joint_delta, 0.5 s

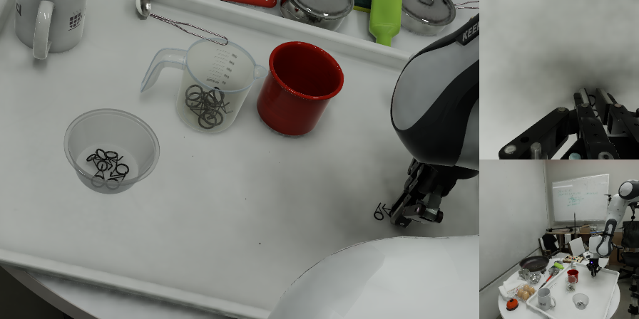R joints -28 37 9 -132 -26 169 -79, 474 -122 21, 0 1 -100, -100 9 0, 14. Camera -93 177 705, 64 -11 -76, 14 -95 26

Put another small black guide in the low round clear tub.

R481412547453531456496486
